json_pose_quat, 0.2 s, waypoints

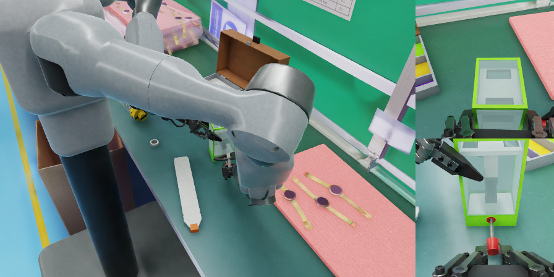R 374 -154 19, 21 74 -64, 96 -27 0, 16. L 377 -72 94, 71 -22 -67, -29 -96 1, 58. Camera -64 -776 793, 38 65 -66, 87 -50 0
{"right": {"position": [0.374, -0.154, 0.019], "rotation": [0.255, -0.722, -0.547, -0.338], "gripper": 0.016}, "left": {"position": [0.377, -0.072, 0.094], "rotation": [0.064, 0.905, -0.130, 0.400], "gripper": 0.058}}

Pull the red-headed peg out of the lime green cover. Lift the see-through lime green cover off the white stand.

{"right": {"position": [0.370, -0.177, 0.018], "rotation": [0.253, -0.725, -0.545, -0.337], "gripper": 0.005}, "left": {"position": [0.380, -0.070, 0.094], "rotation": [0.061, 0.905, -0.128, 0.401], "gripper": 0.043}}
